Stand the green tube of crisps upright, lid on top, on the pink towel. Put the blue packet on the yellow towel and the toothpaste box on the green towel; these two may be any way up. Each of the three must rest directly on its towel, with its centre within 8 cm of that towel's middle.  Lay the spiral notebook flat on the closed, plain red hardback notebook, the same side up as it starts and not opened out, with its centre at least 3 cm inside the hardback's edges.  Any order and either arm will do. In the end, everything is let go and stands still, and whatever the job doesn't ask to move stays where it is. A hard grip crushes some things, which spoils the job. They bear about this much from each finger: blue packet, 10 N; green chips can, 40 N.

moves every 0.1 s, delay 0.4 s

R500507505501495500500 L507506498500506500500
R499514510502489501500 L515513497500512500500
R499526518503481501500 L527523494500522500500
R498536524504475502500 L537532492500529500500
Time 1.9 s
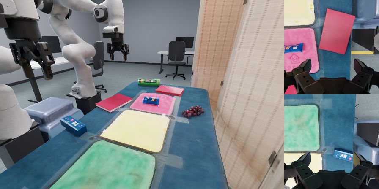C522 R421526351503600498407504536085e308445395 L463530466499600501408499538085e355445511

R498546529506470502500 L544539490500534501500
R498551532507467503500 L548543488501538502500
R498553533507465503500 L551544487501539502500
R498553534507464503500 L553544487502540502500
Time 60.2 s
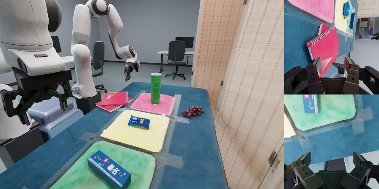C522 R432549332484598512441500419084e345436374 L467570508485545412492411456049e421446520

L502502500
hold
hold
hold
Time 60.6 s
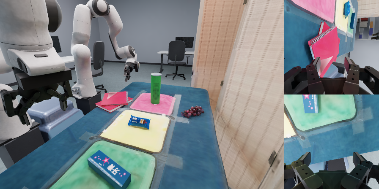C522 R432549332484598512441500419084e345436374 L467570510485544412492410456049e421446521

hold
hold
hold
hold
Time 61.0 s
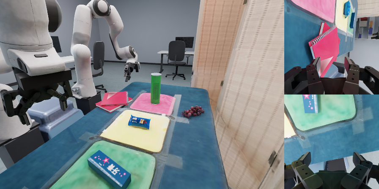C522 R432549332484598512441500419084e345436374 L467571510484544412492410457049e422447521

hold
hold
hold
hold
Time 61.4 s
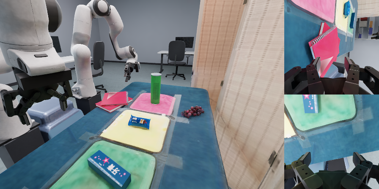C522 R432549332484598512441500419084e345436374 L467571510484544412492410457049e422447521

hold
hold
hold
hold
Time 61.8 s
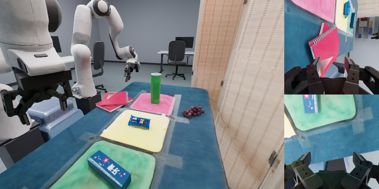C522 R432549332484598512441500419084e345436374 L467571510484544412492410457049e422447521

done
